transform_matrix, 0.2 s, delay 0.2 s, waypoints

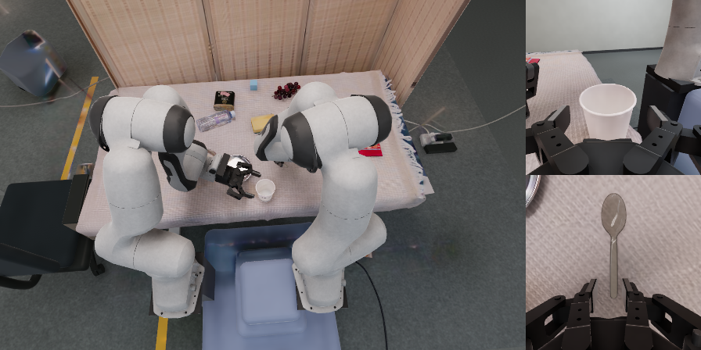R 432 -151 38, 3 6 -100, 78 -63 -1, 29. L 297 -34 84, -28 -92 -25, -96 29 1, 85. Camera -193 -47 1116, 46 -1 -89, -3 -100 0
right matrix: 0.628 0.778 0.033 0.432 0.775 -0.628 0.065 -0.151 0.071 -0.015 -0.997 0.038; gripper: 0.029
left matrix: -0.067 -0.956 -0.285 0.297 -0.243 0.292 -0.925 -0.034 0.968 0.008 -0.252 0.084; gripper: 0.085

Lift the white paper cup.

right matrix: 0.618 0.785 0.048 0.437 0.783 -0.619 0.055 -0.152 0.073 0.003 -0.997 0.021
left matrix: -0.084 -0.954 -0.288 0.294 -0.259 0.300 -0.918 -0.050 0.962 -0.002 -0.272 0.077
